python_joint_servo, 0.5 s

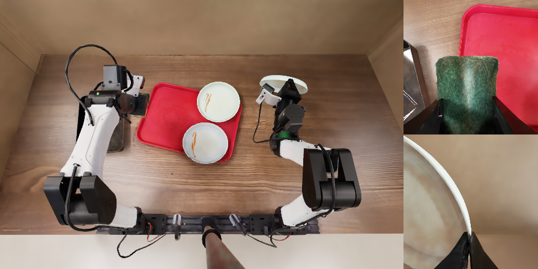R joints 1 102 39 65 17 -90, 478 -291 202, 96 -28 3, -3 -1 100, 3. L joints 1 95 79 -48 4 9, 404 247 170, 46 -7 -89, -14 -99 0, 44. Camera 29 20 866, 35 0 -94, 0 -100 0
right.servo_j([0.012, 1.784, 0.678, 1.137, 0.294, -1.572])
right.gripper.move(0.003)
left.servo_j([0.016, 1.657, 1.386, -0.833, 0.068, 0.159])
left.gripper.move(0.044)

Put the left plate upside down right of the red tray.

right.servo_j([0.006, 1.852, 0.657, 1.177, 0.272, -1.573])
right.gripper.move(0.000)
left.gripper.move(0.037)
